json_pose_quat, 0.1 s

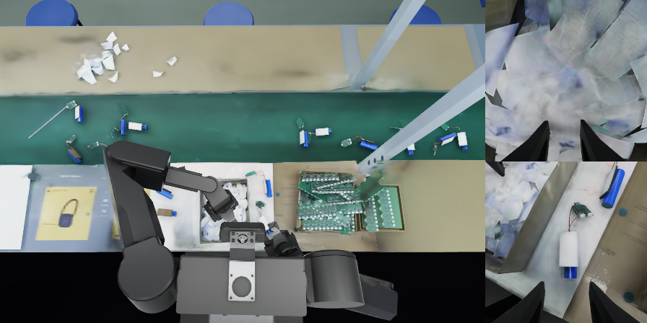R 123 -98 111, 53 29 -80, 48 -88 0, 39. L 211 76 70, -1 1 -100, -62 79 1, 27. Camera 53 -1 1164, 30 1 -95, 3 -100 0
{"right": {"position": [0.123, -0.098, 0.111], "rotation": [0.080, -0.919, -0.233, -0.307], "gripper": 0.039}, "left": {"position": [0.211, 0.076, 0.070], "rotation": [0.003, 0.326, -0.945, -0.005], "gripper": 0.027}}

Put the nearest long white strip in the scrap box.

{"right": {"position": [0.123, -0.097, 0.111], "rotation": [0.080, -0.919, -0.234, -0.307], "gripper": 0.040}, "left": {"position": [0.213, 0.075, 0.071], "rotation": [0.000, 0.327, -0.945, -0.003], "gripper": 0.028}}
